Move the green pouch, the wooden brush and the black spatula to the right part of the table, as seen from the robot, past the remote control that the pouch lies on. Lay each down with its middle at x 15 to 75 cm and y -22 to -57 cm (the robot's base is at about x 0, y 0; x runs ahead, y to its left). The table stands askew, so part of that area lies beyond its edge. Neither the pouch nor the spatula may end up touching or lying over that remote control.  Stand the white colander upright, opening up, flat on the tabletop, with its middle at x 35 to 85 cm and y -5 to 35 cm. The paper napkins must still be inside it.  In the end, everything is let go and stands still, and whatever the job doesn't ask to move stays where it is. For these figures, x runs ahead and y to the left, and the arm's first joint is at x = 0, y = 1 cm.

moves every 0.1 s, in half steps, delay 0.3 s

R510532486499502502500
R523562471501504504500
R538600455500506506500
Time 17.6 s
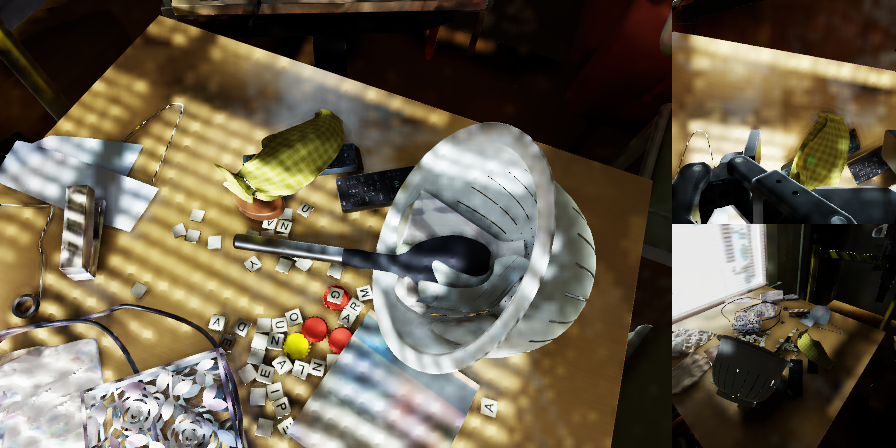C563 R475570389514599501595487473088e495471501

R549622443502508509500
R555636439504508509500
R554640434504510509500
R554642434504510507500
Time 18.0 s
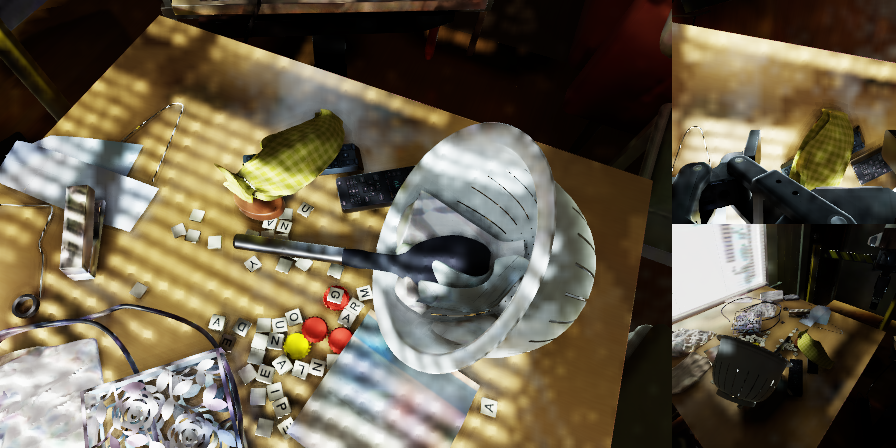C563 R477576386511599499596489473088e495470498

R552642432504512507500
R552644432506512508500
R552644427506512508500
R545626429504510507500
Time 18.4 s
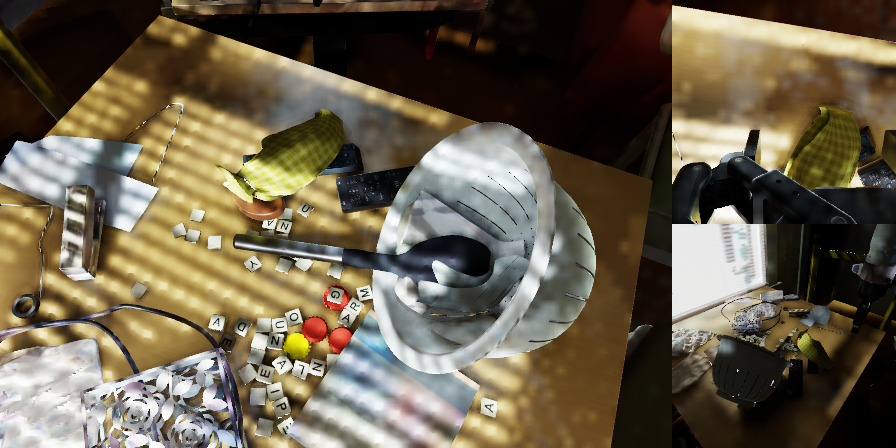C563 R485597377505600498595495470088e493464474

R537610436504508507500
R522574452503506505500
R511542468
R504516478
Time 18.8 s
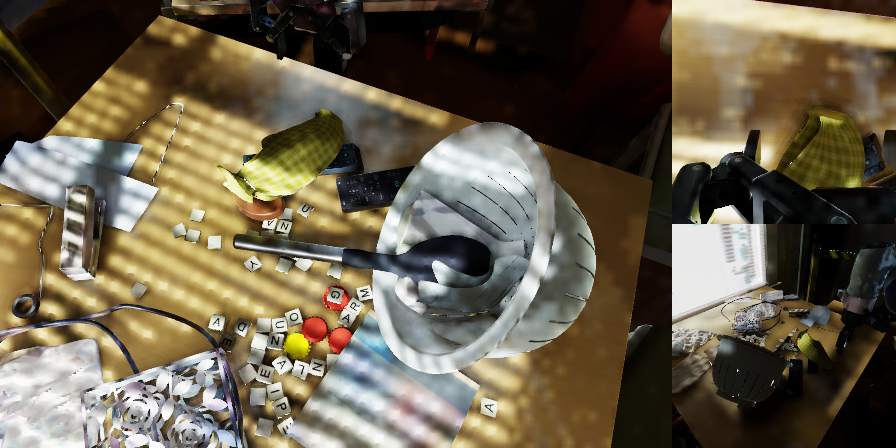C563 R492616369501600499594499466088e493464448

R502500484
R501494488
R503494490
R502496494
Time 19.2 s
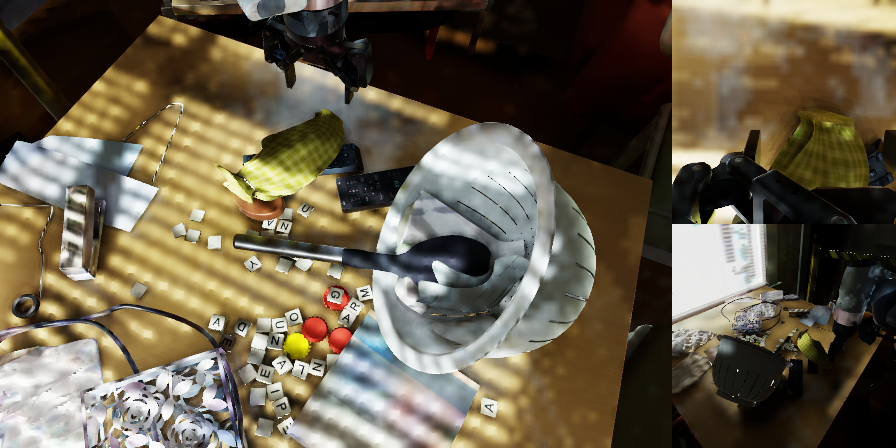C563 R494624366500600501593500464088e493468435

hold
hold
hold
hold
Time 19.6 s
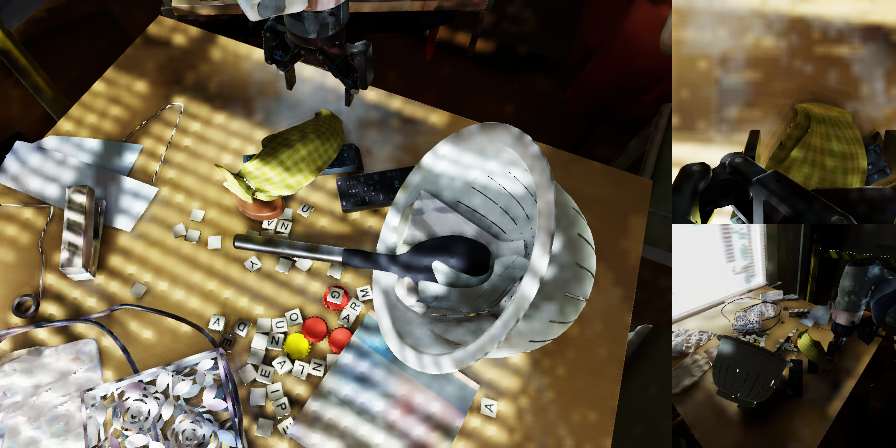C563 R494624364500600500593500464088e493468435

hold
R504518493
R510534486
R511554484
R509568482
R504570485
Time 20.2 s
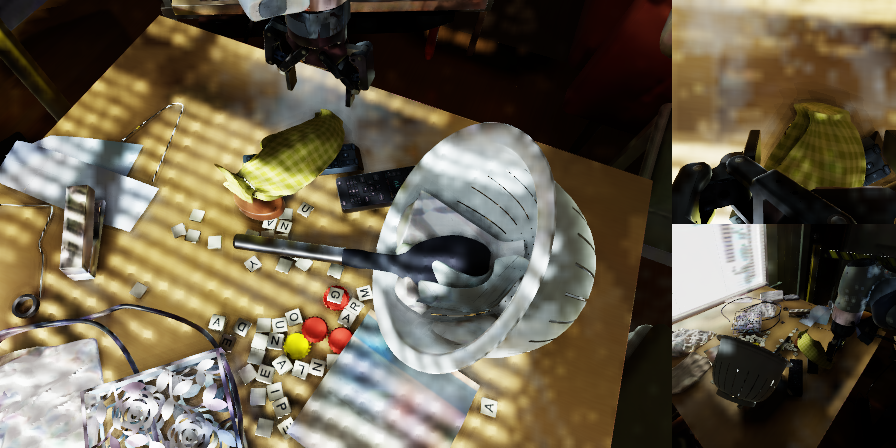C563 R495624364499600500593501463088e493468434

R501566488
R496556491
R496548491
R494538492
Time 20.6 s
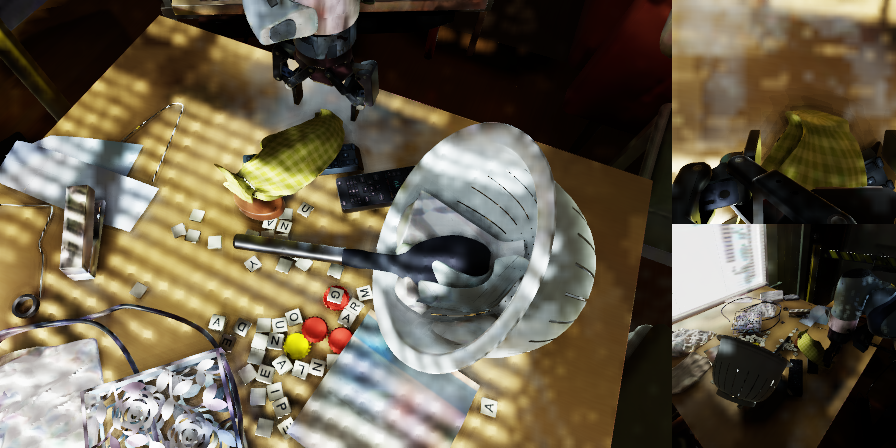C563 R496631363500600501593501464088e493472426

R494530492
R494520492
R493514494
R493508494498498499460
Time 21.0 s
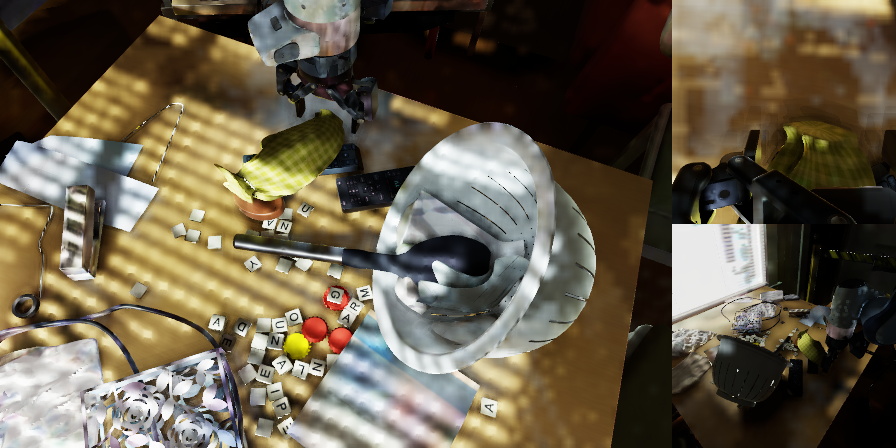C563 R497637362500600501593501464088e493475420

R495506496498498499460
R495506496498498501460
R495506496498498499460
R495506496498498499460
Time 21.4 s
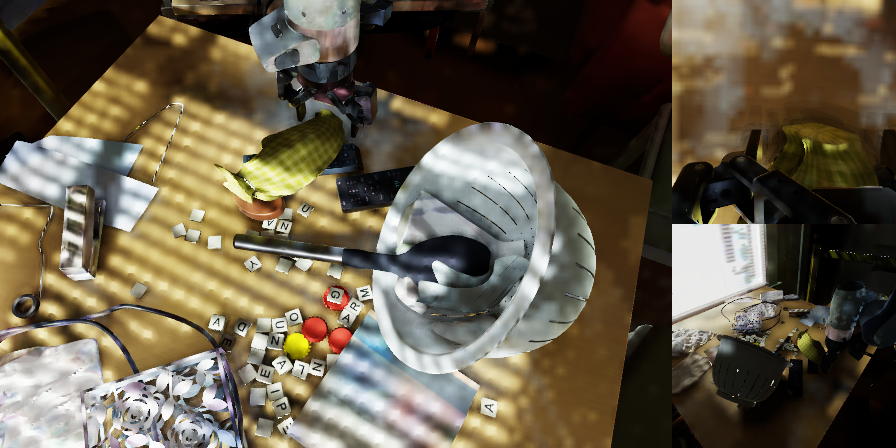C563 R497639362500600501593501464082e493477418

R494504498500500500460
R494504498500500500460
R496502501500500500460
R496502501
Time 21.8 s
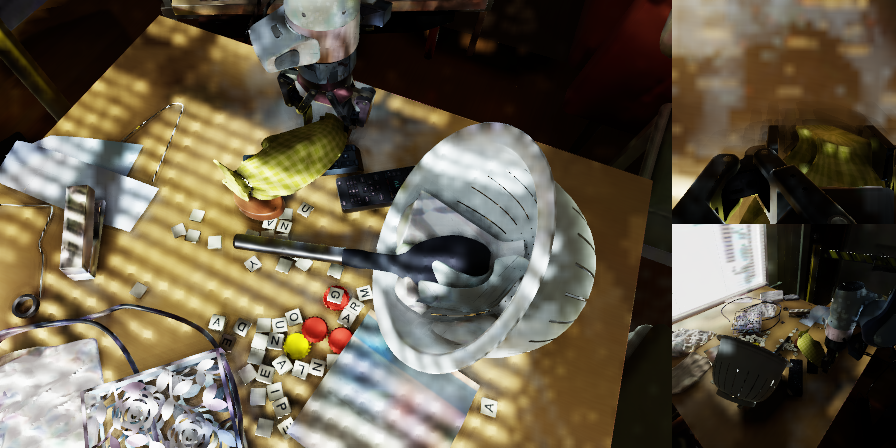C563 R497639362500600500593500464064e493477418

R496502501
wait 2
R498486501
R499468502
R499440502
R499414502
R501402502
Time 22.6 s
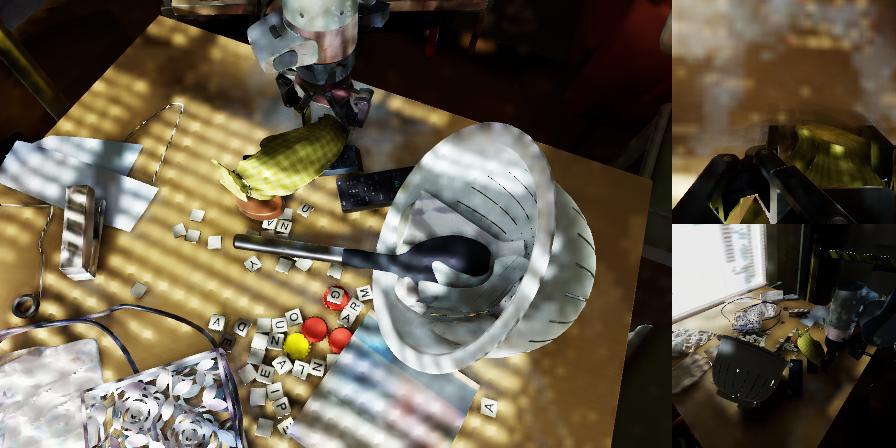C563 R496639361500600500593500464064e493477418

R504402507
R509426513
R511450520
R512470522
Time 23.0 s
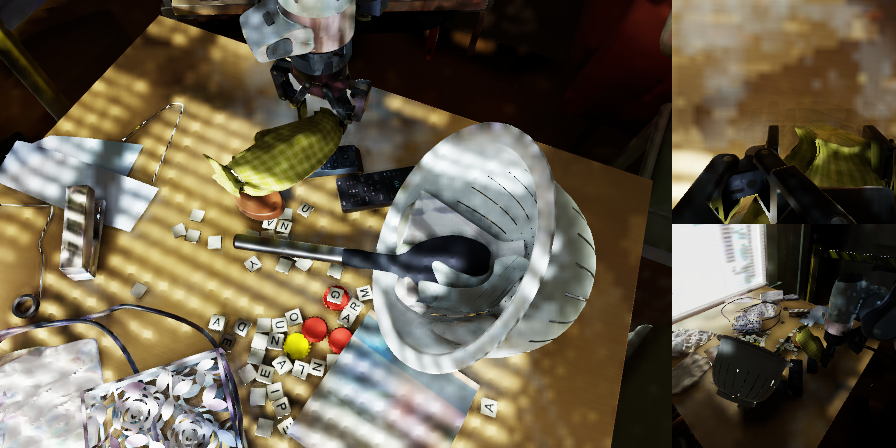C563 R495634360499600500593501464064e493474422

R511480522
R511482520
R508482515
R504484507
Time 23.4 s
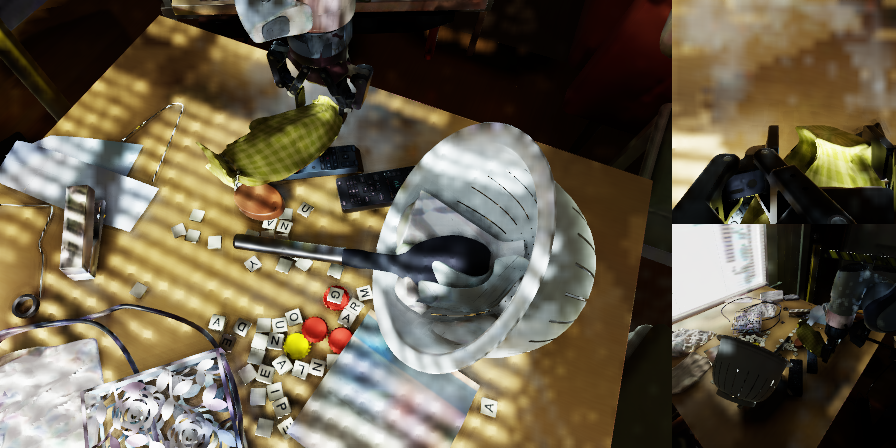C563 R495627359499600500593501464064e493470429

R501488504
R499494502
hold
R501504498
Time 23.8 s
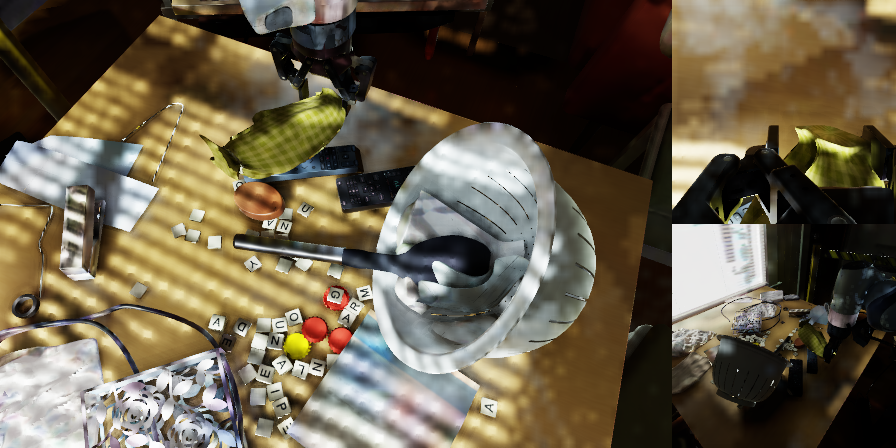C563 R496625361500600500593500464064e493469432

R501506498
R501504496
R501504496
R501504496
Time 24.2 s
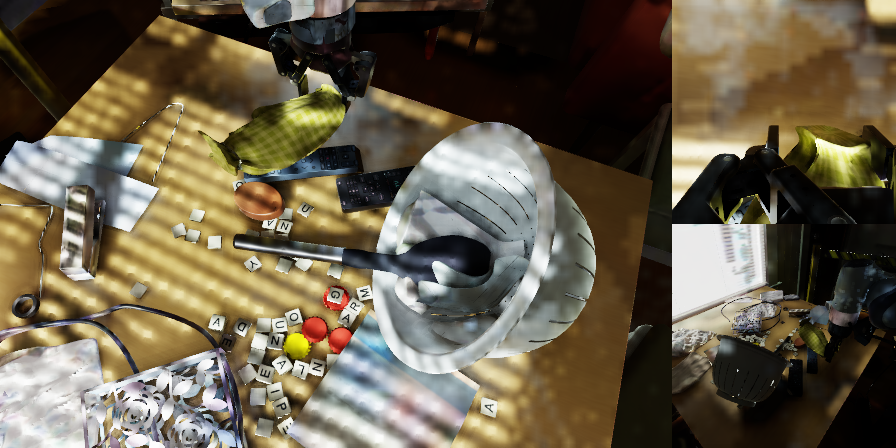C563 R496624362500600500593500464064e493469433

R501504496
R501504496
R501504496
R472504517502490501490
R441504540504480499490
R405504565506468500490
R382500585507462498490
R371494597507458498490
R372488601505458497490
R375484604505456497490
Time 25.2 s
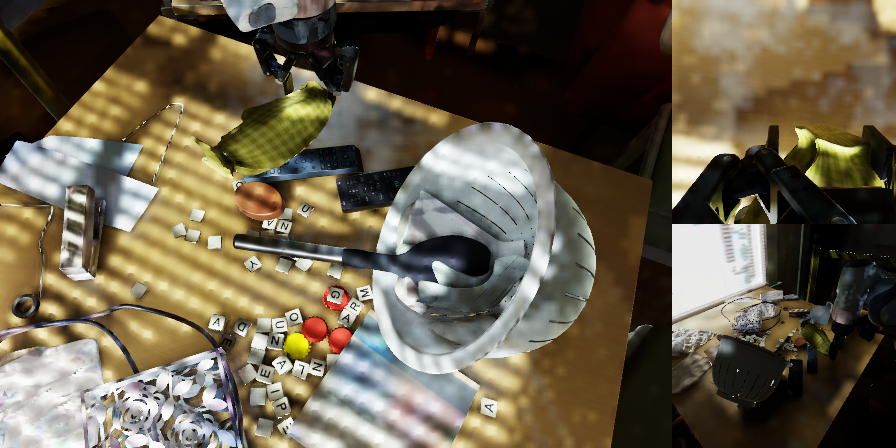C563 R488626367500600503597501474064e491468434

R380484603505456497490
R380484601504454499490
R378486601504454499490
R378486601506454500490
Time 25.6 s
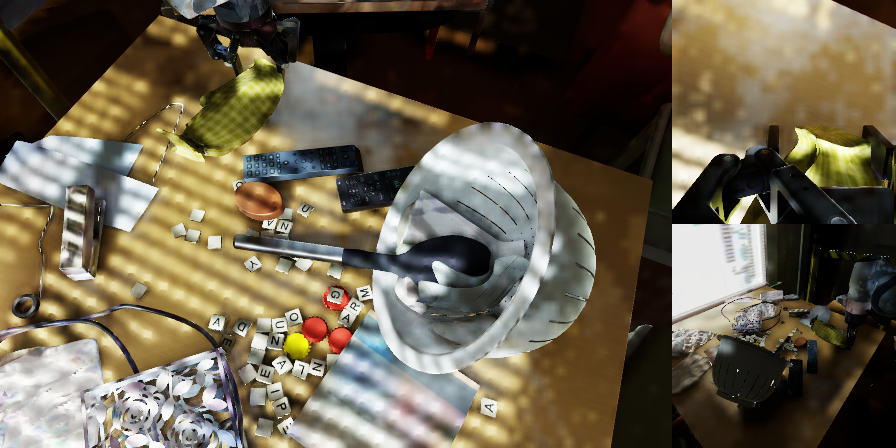C563 R470627379501600507600499493063e486467437

R378488601506452500490
R379488599506452500490
R379490597506452500490
R378490594506458500490
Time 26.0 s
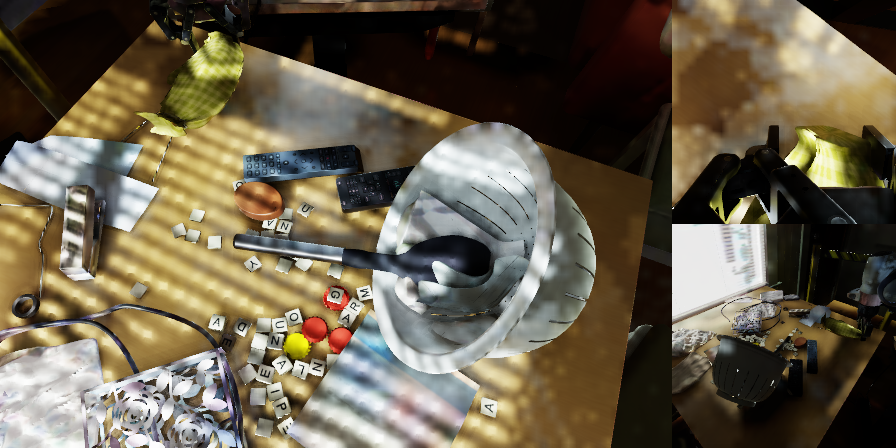C563 R449627396501599511598497517063e481466443

R375490591506460500490
R392516575504472501490
R410544560504482501490
R442562536503490503490
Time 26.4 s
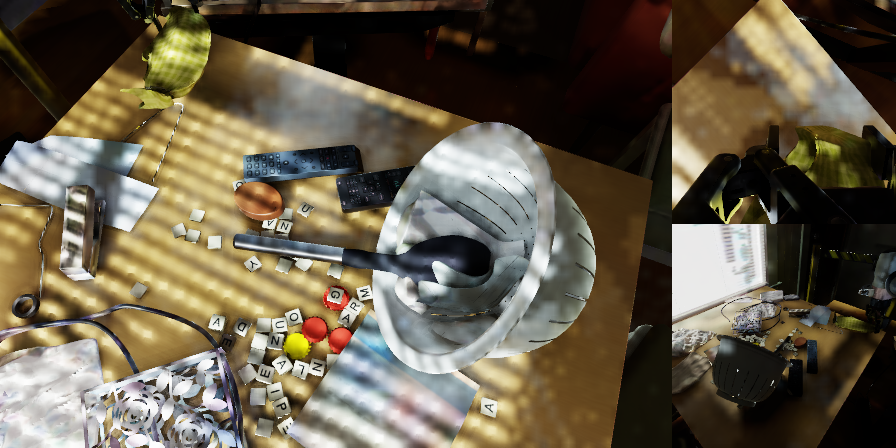C563 R431626411499599514592495538063e476467446

R467570516501494502490
R481564501
R487554494
R488540492
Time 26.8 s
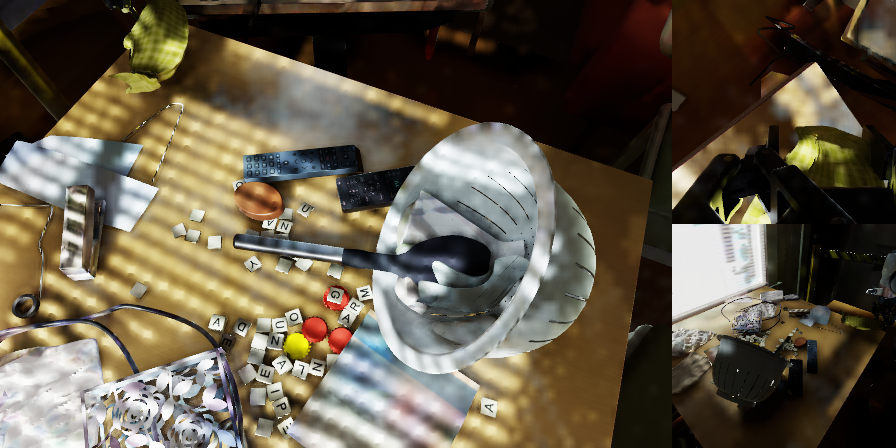C563 R420630420499599515589494546063e470469444

R488528492
R488516492
R488508492
R490502493497500503525
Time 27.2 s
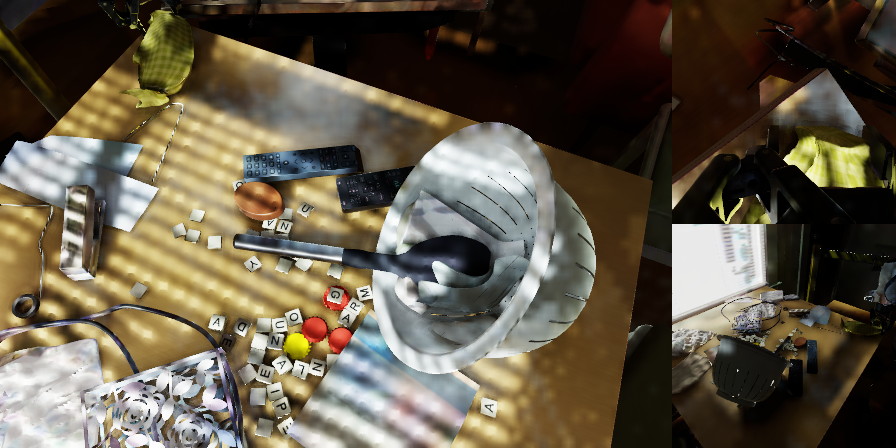C563 R419638421499599517588493547063e465473436

R491502493497500503525
R493502496497500503525
R493502496497500503519
R495502496497500503510
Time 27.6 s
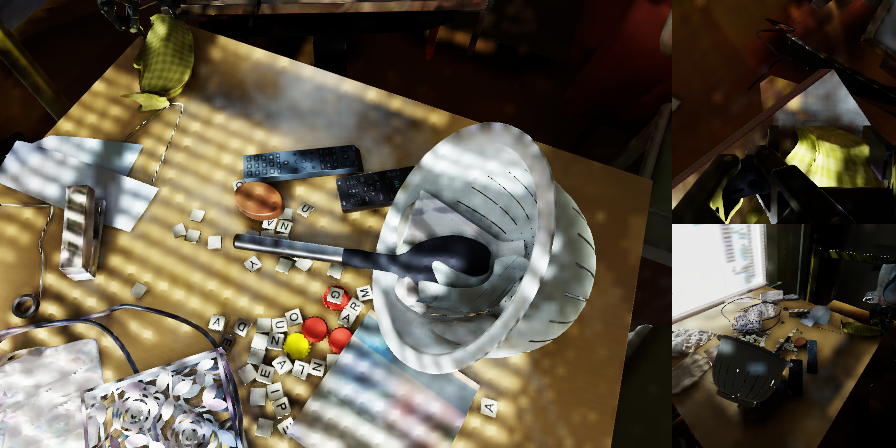C563 R419639421499599517588493547063e464474435

R496502499
hold
hold
hold
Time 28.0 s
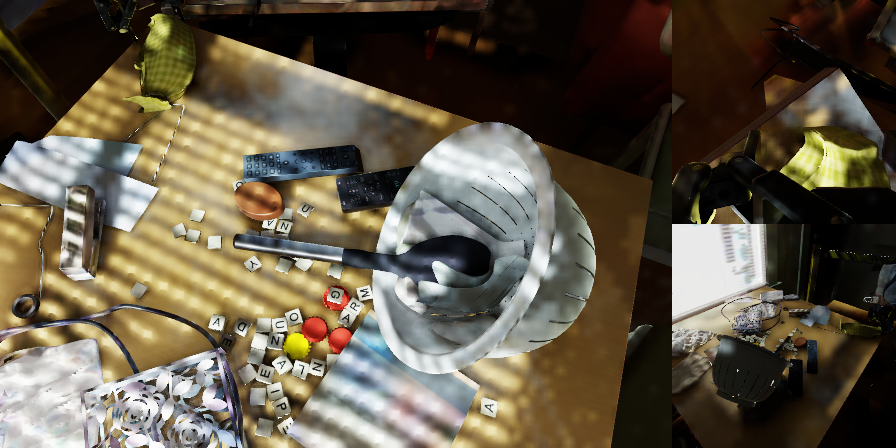C563 R418639420498599516588494547088e463475434

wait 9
R501462498
R501424498
R509380490501498498500
R521348479501496498500
R552366442497488497500
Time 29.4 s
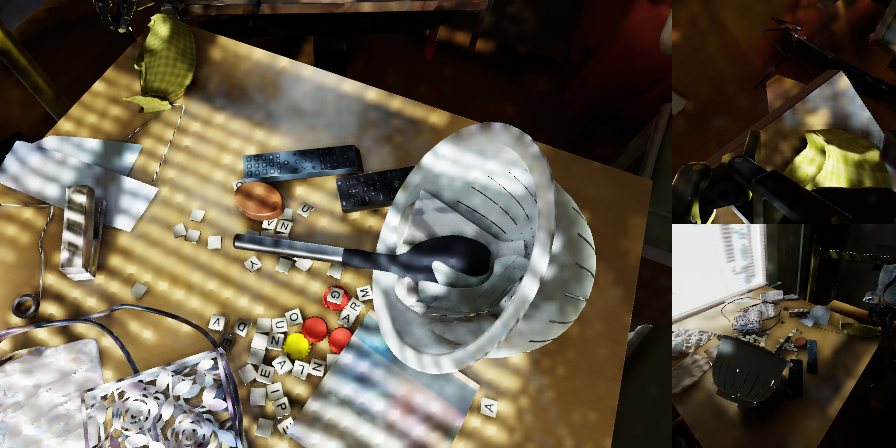C563 R417639420497599515588495547088e463475434

R579394412494480498500
R600438389495474496492
R607470378497472497492
R606490376499472496489
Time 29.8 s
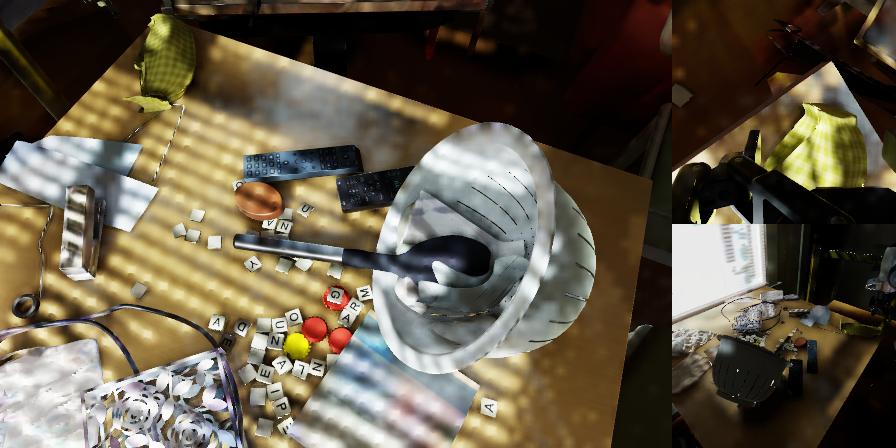C563 R418622416497599514586495551088e474467448

R602498375500472494500
R596500371500472494493
R589502367501472496500
R587504367501470496493
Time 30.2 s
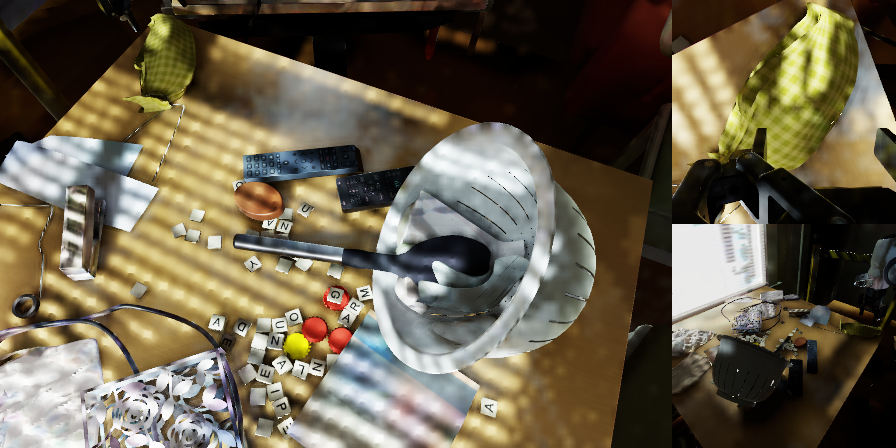C563 R433616398496599510576497564078e481464452

R586506364502468494500
R588508365502468494493
R588508363502466494500
R588508363504466495493
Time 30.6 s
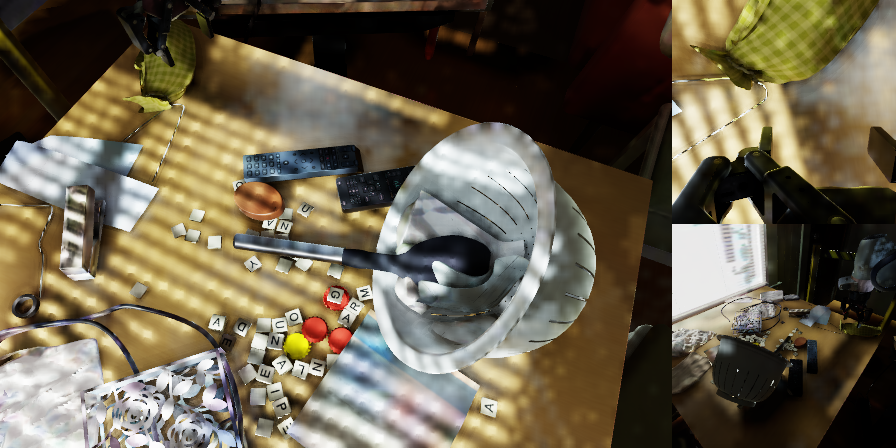C563 R447615379495600506566499575070e484465446

R591510361504466495500
R591510360502466494493
R593512360502466492500
R593512360502466492492
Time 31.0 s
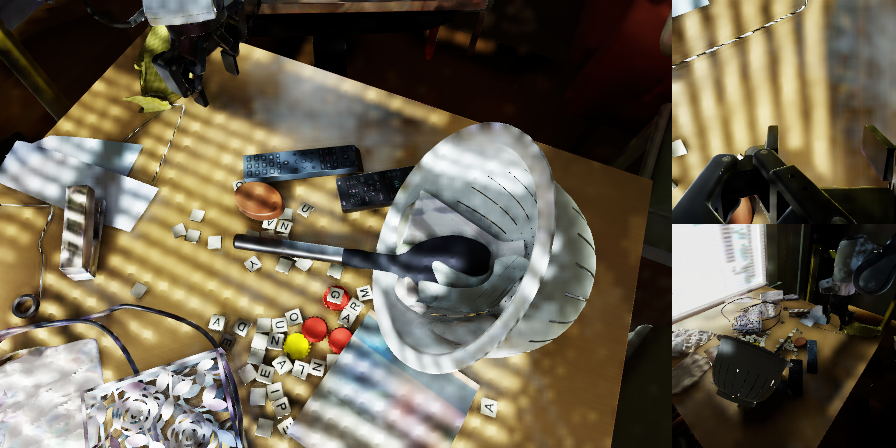C563 R460615360496600503553500585063e486468436

R594512358502466492500
R596516359502468494494
R598520357504468495500
R598536359504474495500
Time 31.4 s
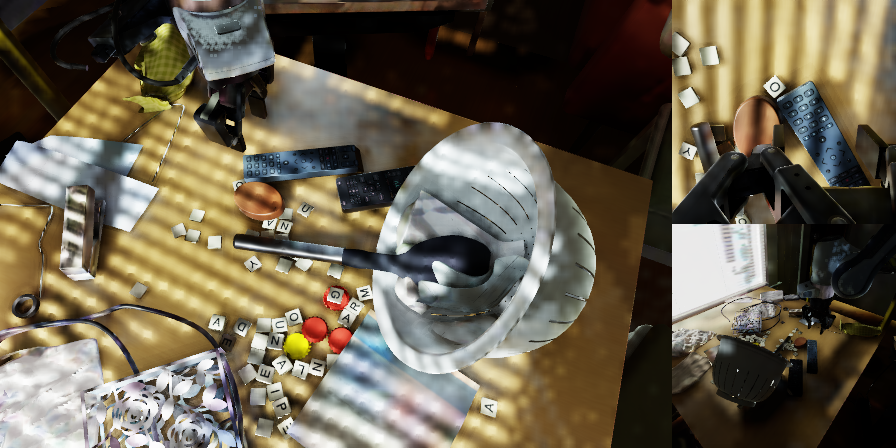C563 R473615340497600500538501593055e487472426

R597548361505480495500
R582556378505486497500
R571560395507492498500
R547546430506496500500
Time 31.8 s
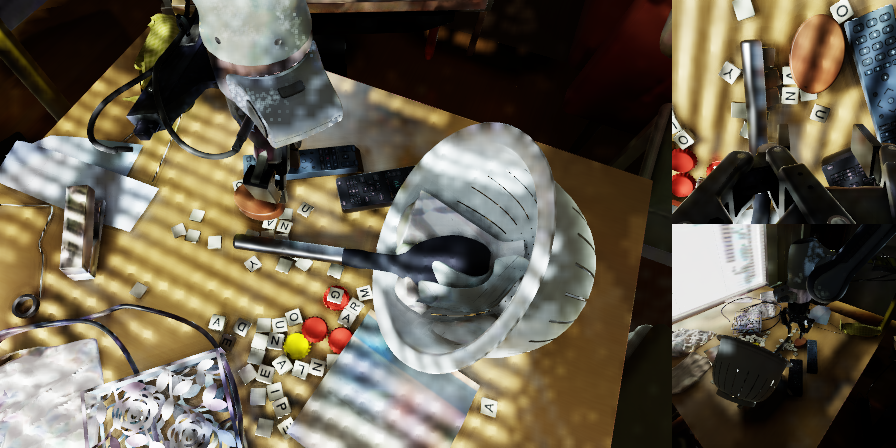C563 R486616321499600498524503597051e489479415

R528530458
R517514478
R511504489
R512500493
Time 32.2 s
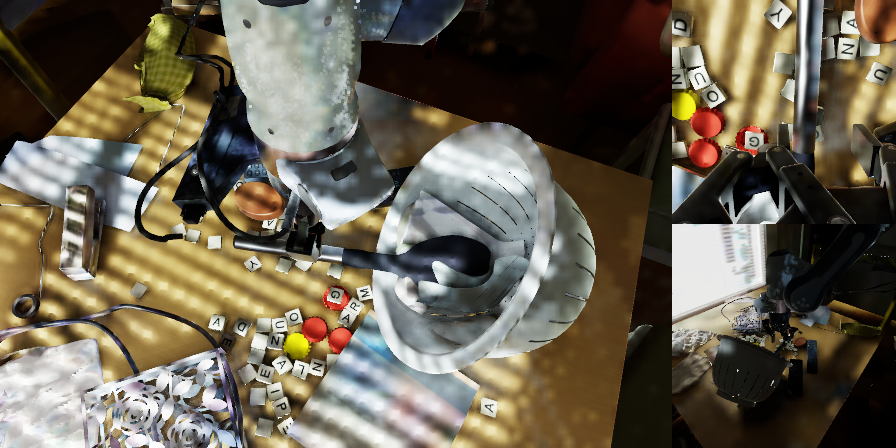C563 R494623308500600498519502598051e491488405

R512500495
R511504497
R509506496
R506506500
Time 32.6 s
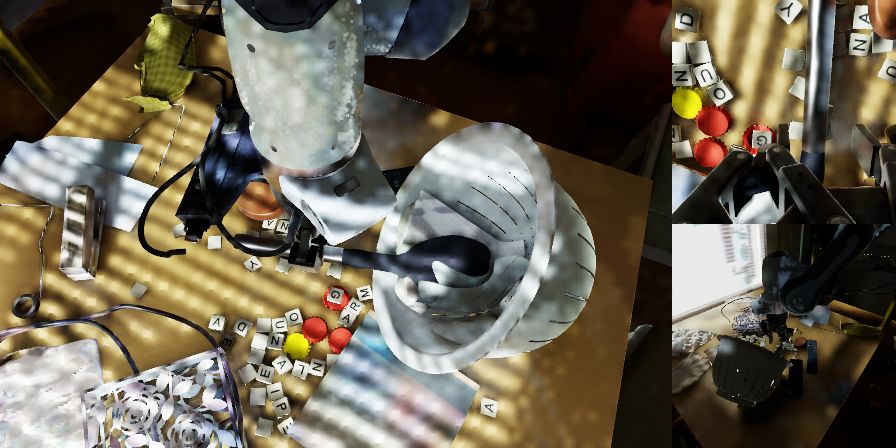C563 R495624306500600499519501598051e492490403

hold
hold
hold
R498496499
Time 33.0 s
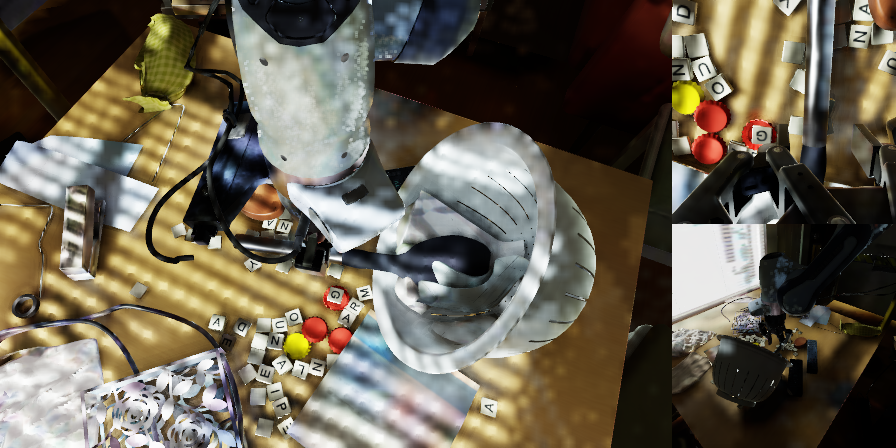C563 R496624306500600500520500598051e492491402

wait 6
R510514503501504498500
R520528502501508498500
R518542501501506498500
R517552499
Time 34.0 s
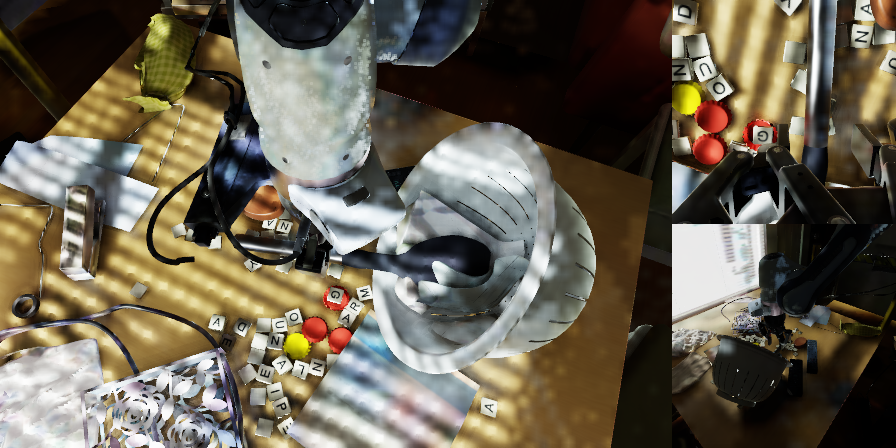C563 R496624306499600500520500598051e492491401

R510554494
R507552490
R506542487
R504532485
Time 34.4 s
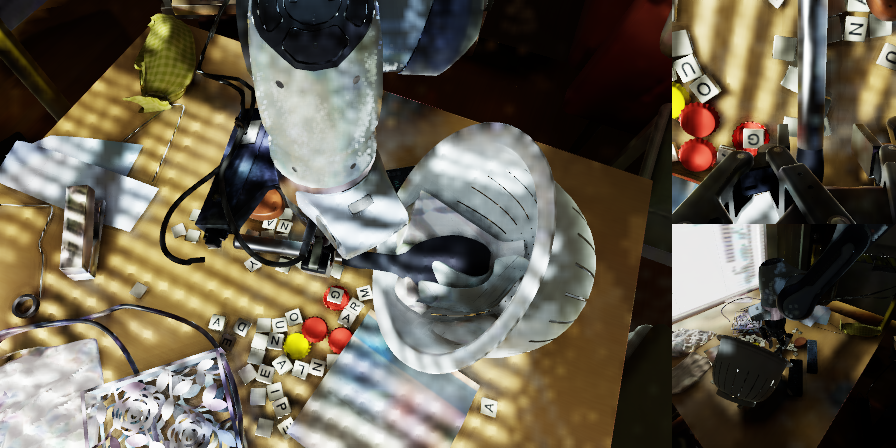C563 R498629307500600502522498597051e492493400

R504520485494502500500
R502514484494502500500
R504510487494500500460
R503508488496500501460
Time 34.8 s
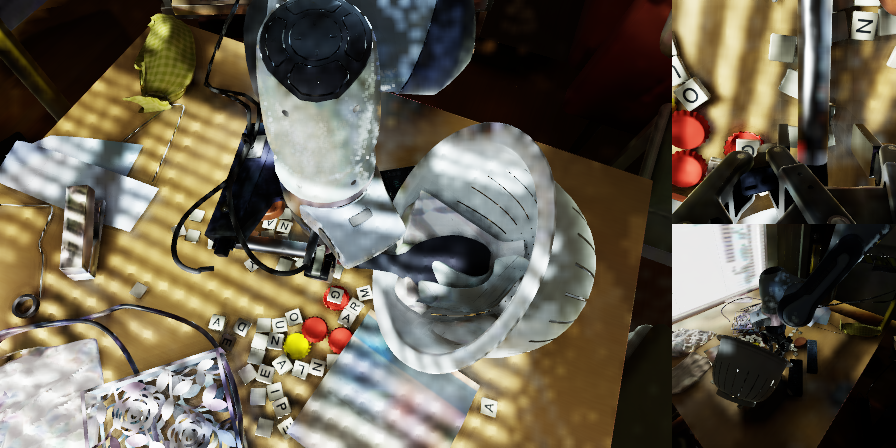C563 R499634308500600503523497597051e492496398

R503508490496500501460
R503508490496500501463
R502508492496500501473
R500506494498500501478
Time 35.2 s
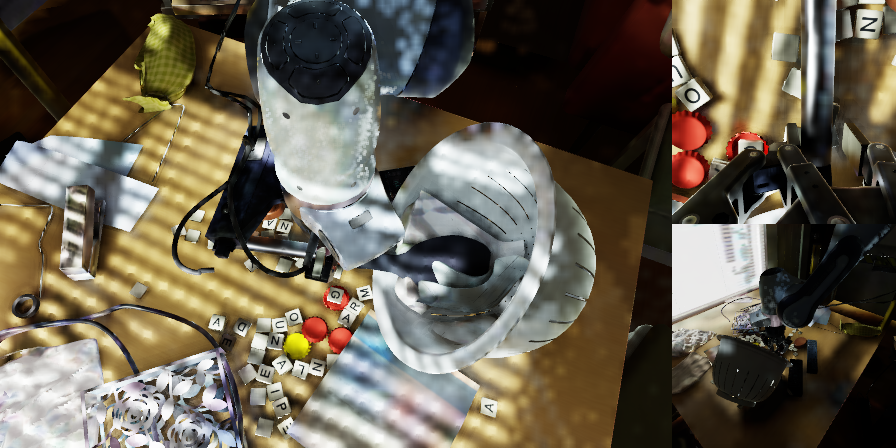C563 R499634307500600502523498597033e492496398

R499508496498500501479
R499508498500500500479
R498508499
R498508499
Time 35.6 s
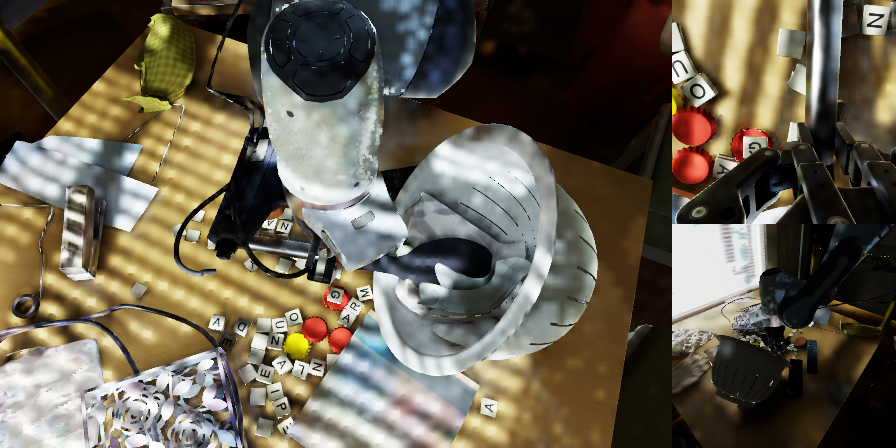C563 R499634306500600500523500597022e493496398

R498508499
R498508499
R496484501
R491460502
R482434503
R473410507
R444402522
R416404534
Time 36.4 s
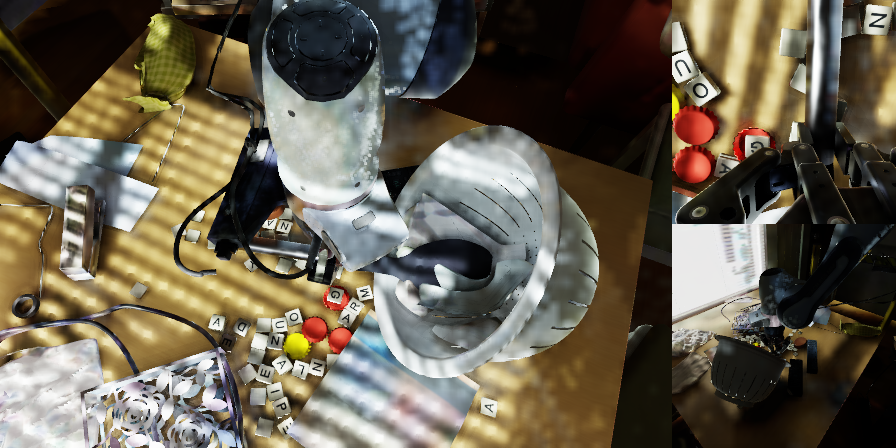C563 R499634305500600500523500597022e493496398

R389420548
R376436557505496497490
R374446562505494497490
R380448564504494495490
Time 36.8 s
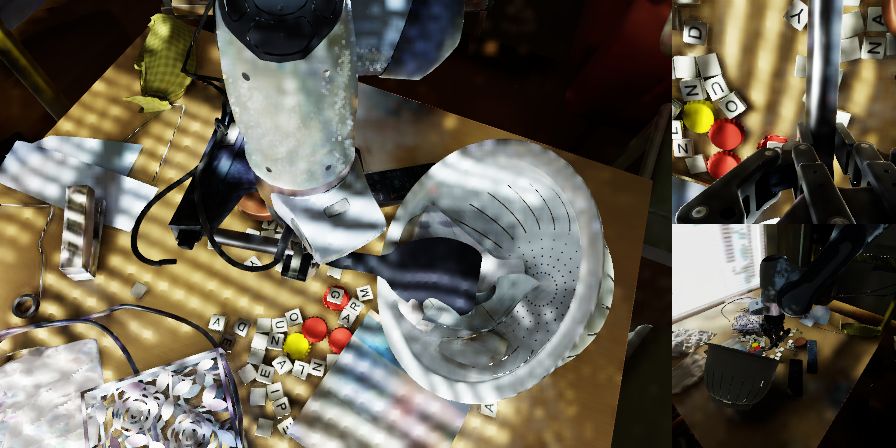C563 R491625304499600498525502597022e490492401

R402450560504494495490
R423450553504494495490
R461456543504494495490
R492462535504494493490
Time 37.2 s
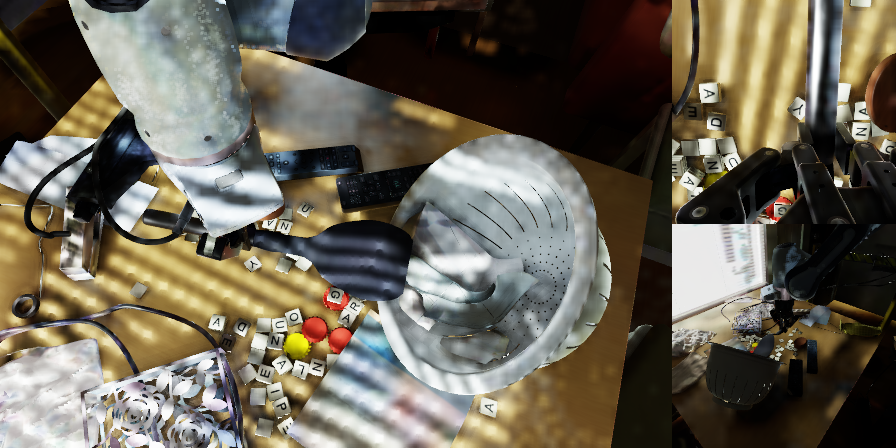C563 R470621308497600499526502597022e484489405

R510468530504494493490
R517470530504494493490
R515470527504494493490
R515470527504494493490
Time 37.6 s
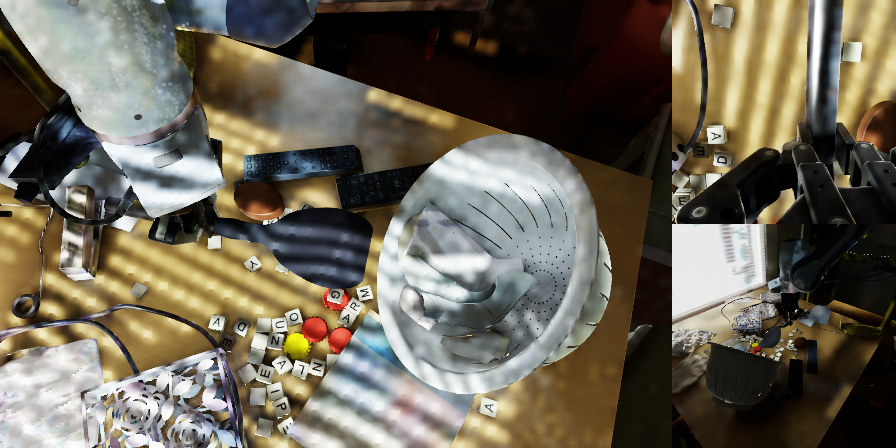C563 R460619311497600499526502597022e480487407

R512470522502494494490
R510476515
R506486510
R501498504
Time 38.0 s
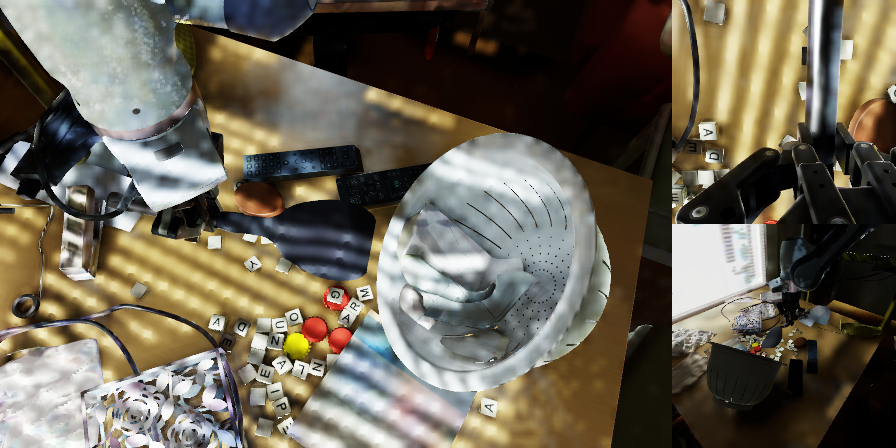C563 R462618313499600500524500597022e481486408

R498506501
R495508496
R495506495
R498506491
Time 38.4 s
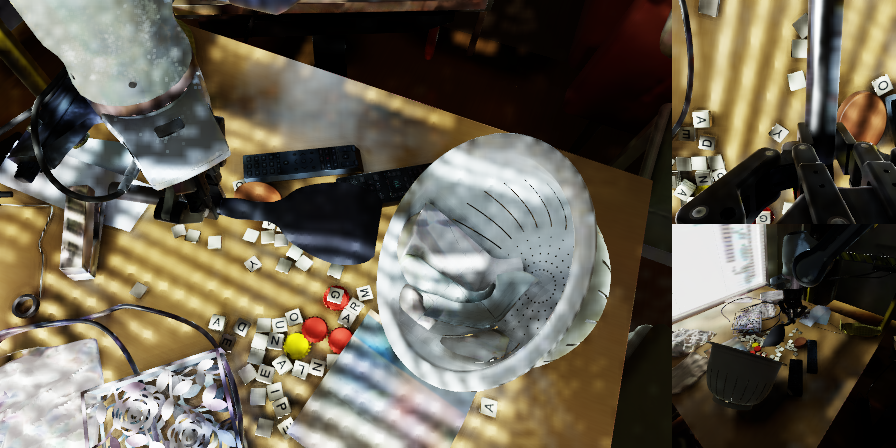C563 R463614315500600500523500597022e481483411

R500504492
R500504492
R498504491
R498504491
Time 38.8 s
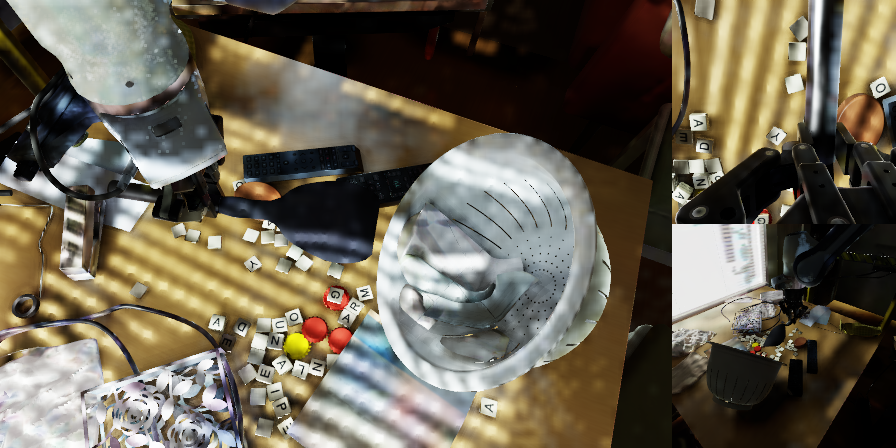C563 R462615315500600500523500597022e481483411

R498504491
R498504491
R498502493
R499502496
hold
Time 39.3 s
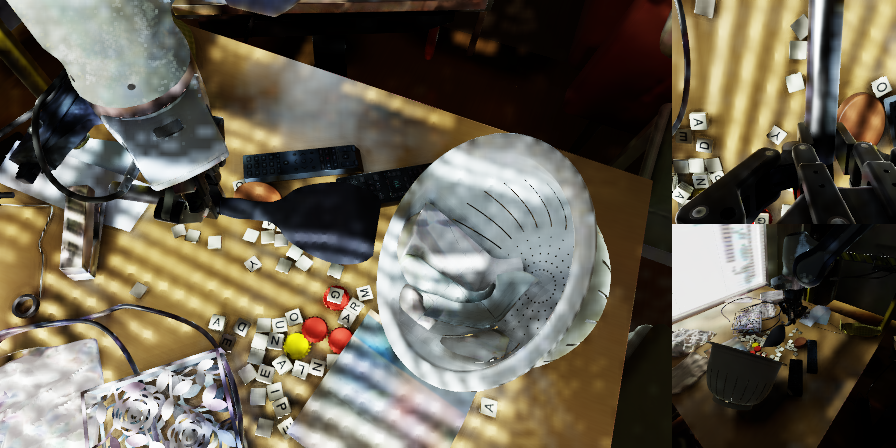C563 R463615315500600500523500597022e481484410

hold
hold
hold
R477498516499520504490
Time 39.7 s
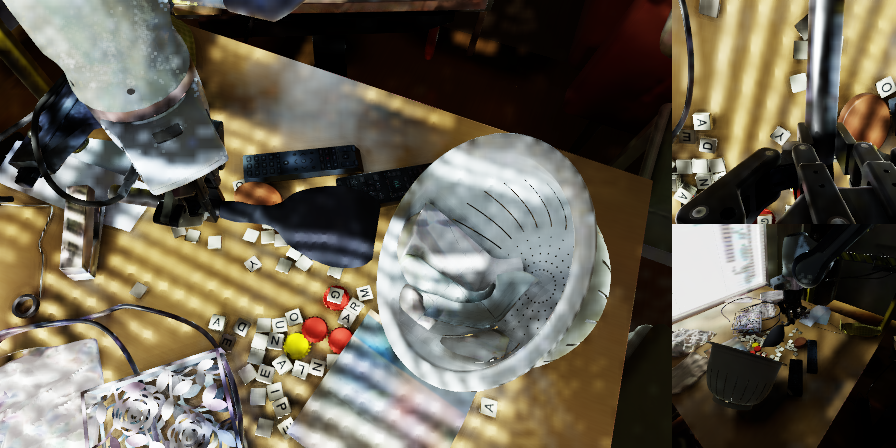C563 R462616314500600500523500597022e481484410

R452498530496540505490
R424498549495564509490
R411498566495578511490
R407492578494584513490
R410486583494586513490
R414484584494588513490
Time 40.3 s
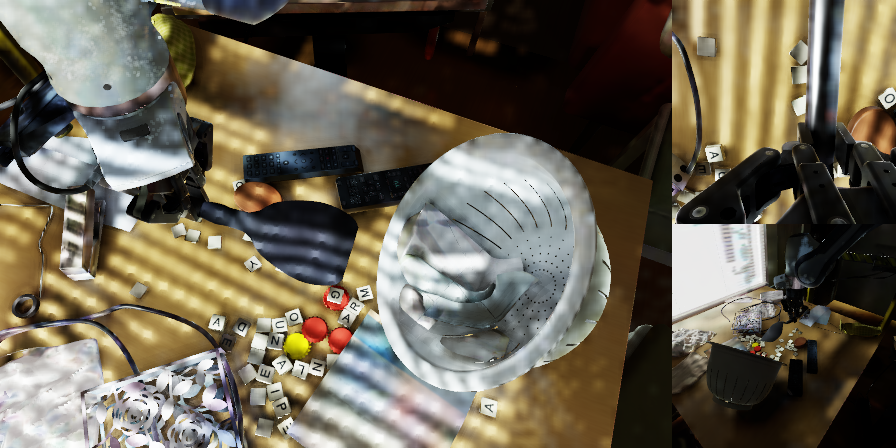C563 R455617316497600498541502591022e480484410

R416482584494588515490
R415484582494588515490
R415486582494588515490
R415486582494586515490
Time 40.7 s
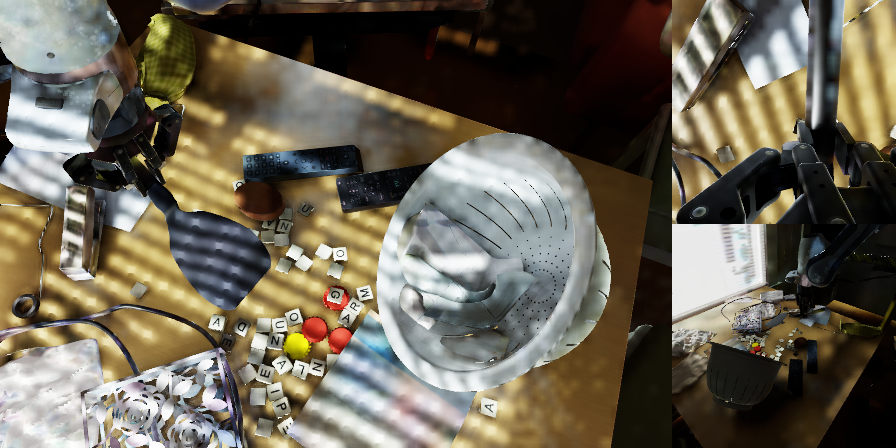C563 R441617324492600498572507569022e479482413

R413486581494586515490
R413488579494586515490
R414488578494588515490
R409490580496584515490
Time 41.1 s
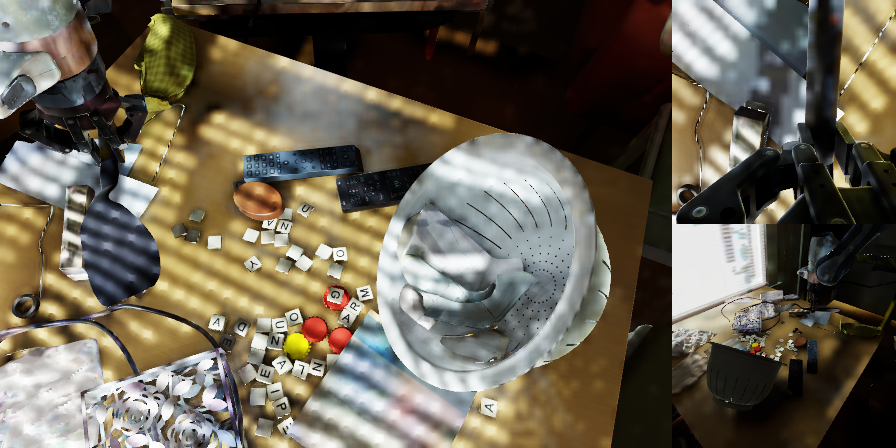C563 R426617333485599500594514531022e479481415

R403492581496582515490
R410518575499556510490
R421542565500534506490
R451568542501516504490
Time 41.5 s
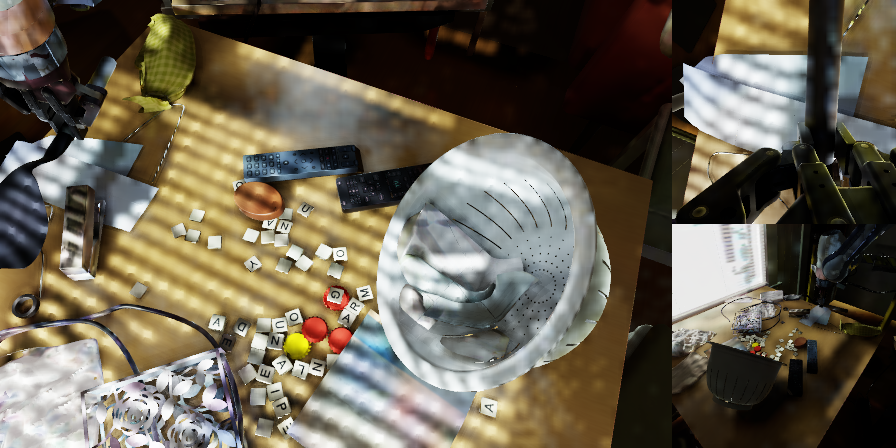C563 R411616343480598504597520488022e478480415

R473584523501510502490
R493582510
R502574501
R501558496
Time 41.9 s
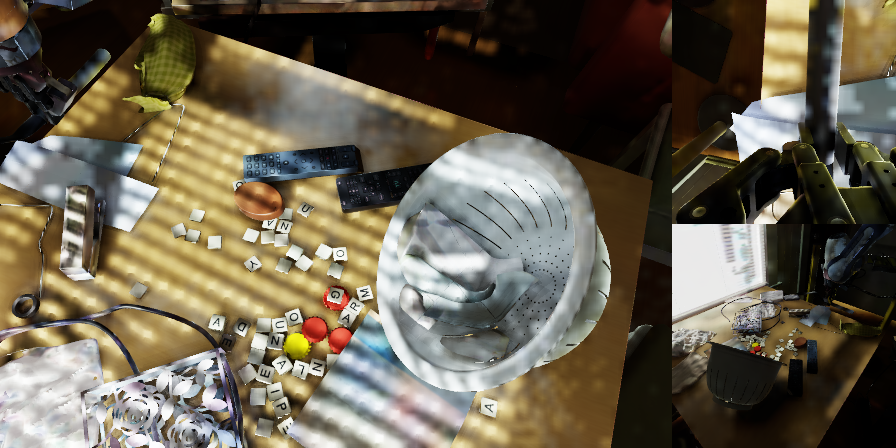C563 R397620353477597508591524466022e475483413

R497546495
R495534496
R496524499
R496514499
